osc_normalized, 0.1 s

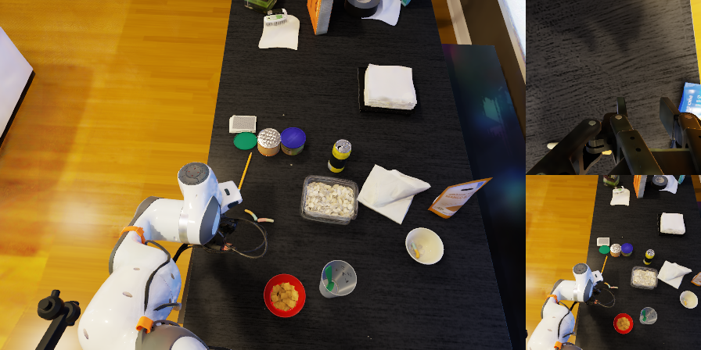R 453 355 104, -4 -7 -100, 2 100 -7, 36. Camera 170 128 1137, 43 13 -89, 29 -96 0

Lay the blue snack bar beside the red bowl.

[0.043, 0.061, -0.004, 0.015, -0.005, -0.008, 0.18]
